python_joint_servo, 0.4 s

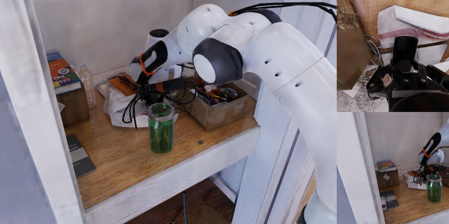R joints 9 56 -17 -80 18 147 1, 777 -65 33, 21 -5 -98, 23 97 0, 66. Camera -81 509 756, 64 -48 -60, -60 -80 0
arm.servo_j([0.157, 0.978, -0.296, -1.399, 0.314, 2.557, 0.018])
arm.gripper.move(0.066)

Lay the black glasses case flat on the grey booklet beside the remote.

arm.servo_j([0.214, 0.786, -0.313, -1.532, 0.247, 2.493, 0.075])
arm.gripper.move(0.026)
